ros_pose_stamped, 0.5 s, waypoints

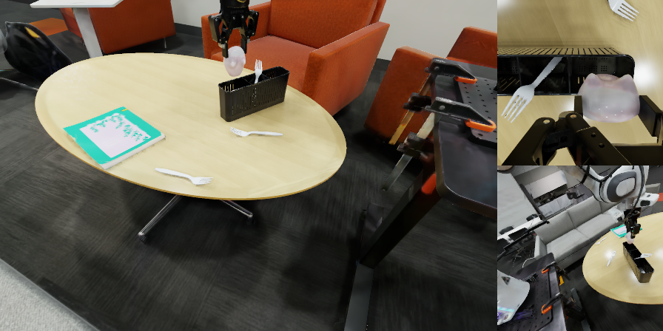R 703 -9 205, 0 0 -100, 46 89 0, 59. Camera 359 611 454, 30 -65 -70, -89 -45 3
pose: {position: {x: 0.7031, y: -0.0095, z: 0.2052}, orientation: {x: 0.235, y: 0.972, z: -0.001, w: 0.000}}
gripper: {position: 0.0585}

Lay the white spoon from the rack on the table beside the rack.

pose: {position: {x: 0.7146, y: 0.0475, z: 0.2048}, orientation: {x: -0.006, y: 0.994, z: -0.104, w: -0.043}}
gripper: {position: 0.0487}
